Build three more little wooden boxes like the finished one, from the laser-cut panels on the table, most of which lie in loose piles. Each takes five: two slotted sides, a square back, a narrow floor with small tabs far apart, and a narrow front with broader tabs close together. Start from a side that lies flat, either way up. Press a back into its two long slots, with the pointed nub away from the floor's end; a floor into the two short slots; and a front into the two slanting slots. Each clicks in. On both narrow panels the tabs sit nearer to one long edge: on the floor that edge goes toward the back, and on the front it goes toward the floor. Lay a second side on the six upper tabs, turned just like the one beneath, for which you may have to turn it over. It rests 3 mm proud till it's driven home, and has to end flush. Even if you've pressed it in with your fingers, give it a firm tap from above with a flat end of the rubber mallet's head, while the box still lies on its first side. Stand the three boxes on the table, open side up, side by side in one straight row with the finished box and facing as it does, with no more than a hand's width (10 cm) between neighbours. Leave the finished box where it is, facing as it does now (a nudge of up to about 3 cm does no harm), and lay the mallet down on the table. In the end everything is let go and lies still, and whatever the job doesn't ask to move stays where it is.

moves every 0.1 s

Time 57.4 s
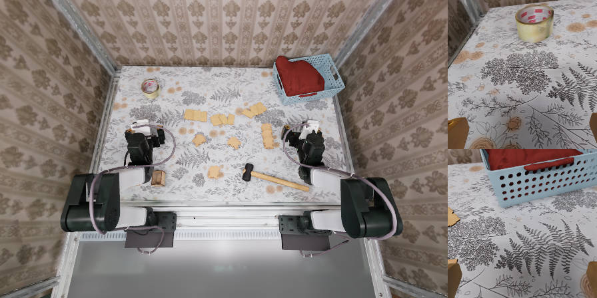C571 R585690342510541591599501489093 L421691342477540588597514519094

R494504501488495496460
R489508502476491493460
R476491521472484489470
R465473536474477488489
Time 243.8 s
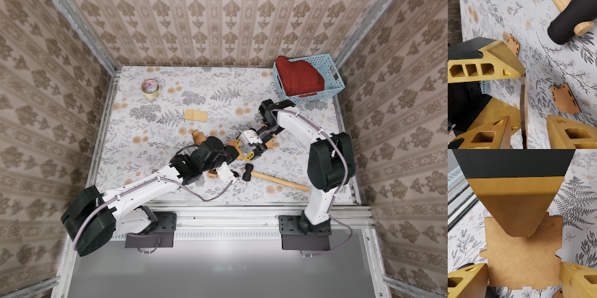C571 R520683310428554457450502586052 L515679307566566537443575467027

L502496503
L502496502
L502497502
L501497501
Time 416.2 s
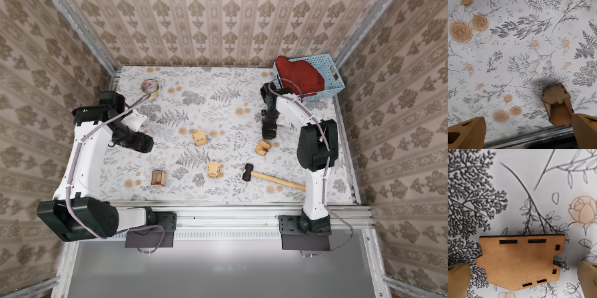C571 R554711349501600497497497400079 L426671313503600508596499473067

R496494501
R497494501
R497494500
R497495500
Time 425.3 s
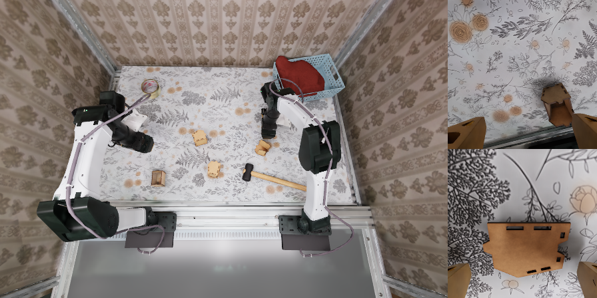C571 R553709350499600501496501400079 L426671313503600508596500473067

R502506496
R502506496
R503506496
R502506497
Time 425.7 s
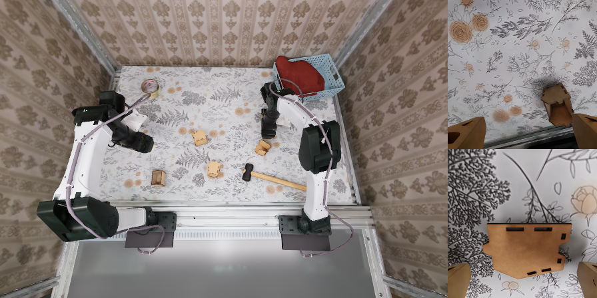C571 R553709350498600501496501400079 L426671313503600508596500473067

R502507496
R503508495498501499500
R503509494497501499500
R503508495497501499500
R503508495
R503508495
R503508495497501499500
R503508495
R503508495
R502508495
R502507495
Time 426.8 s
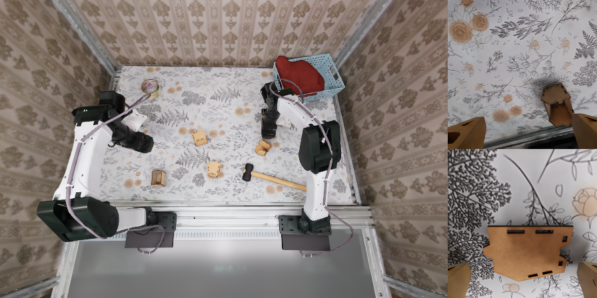C571 R553710350499600501496501400079 L426671313503600508596500473067

R501506495
R501504496
R501502497
R501501497
R501501497
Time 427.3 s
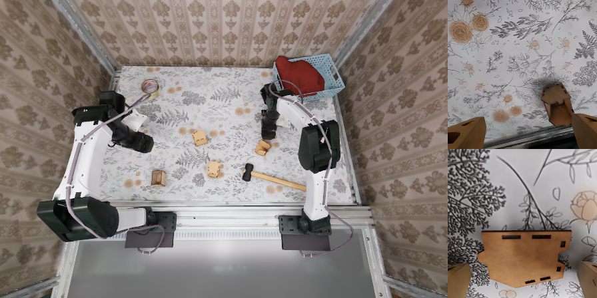C571 R553711349499600500495500400079 L426671313503600508596500473067

R501501497499501500466
R501501497499501500466
R501501497499500500482
R500501497499500500491
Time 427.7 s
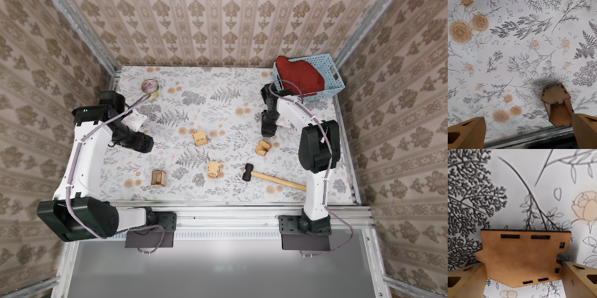C571 R553711349499600500495500400054 L426671313503600508596500473067

R501501497499500500491
R501501497499500500491
R501501497
R500501497
R500501497
R501501497
R501501497
R501501497
R500501497
R501501497
R500490498
R500478500
R500459499499498500490
R499441501499497500490
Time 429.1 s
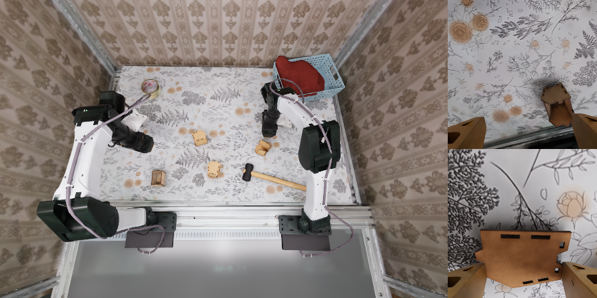C571 R553707348500600497495497400054 L426671313503600508596500473067

R492440492502482500490
R487447477503468501490
R485458461502456500490
R481460458504450501490
